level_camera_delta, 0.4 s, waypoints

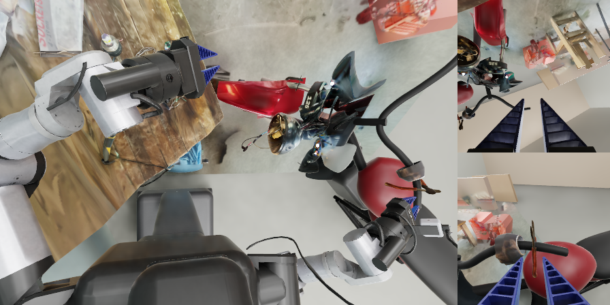R 745 574 -183, 90 20 40, 41 1 -91, 30. L 96 556 202, 68 58 44, -27 -36 89, 26. Camera 810, 23 97 -3, 97 -23 0

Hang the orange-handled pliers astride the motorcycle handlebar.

done
